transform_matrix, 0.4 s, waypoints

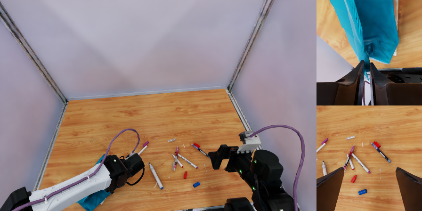R 194 -271 215, 90 16 -41, 6 -97 -25, 87. L 163 216 93, 32 38 -87, -66 -57 -49, 9. Camera -46 -12 830, 64 -4 -77, -9 -100 -2
right matrix: 0.438 0.056 0.897 0.194 -0.200 -0.967 0.159 -0.271 0.876 -0.249 -0.413 0.215; gripper: 0.087
left matrix: 0.681 -0.658 0.322 0.163 -0.729 -0.568 0.381 0.216 -0.068 -0.494 -0.867 0.093; gripper: 0.009

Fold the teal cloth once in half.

right matrix: 0.438 0.057 0.897 0.194 -0.200 -0.967 0.159 -0.271 0.877 -0.249 -0.412 0.215
left matrix: 0.700 -0.592 0.400 0.161 -0.714 -0.569 0.407 0.207 -0.013 -0.570 -0.821 0.062; gripper: 0.000
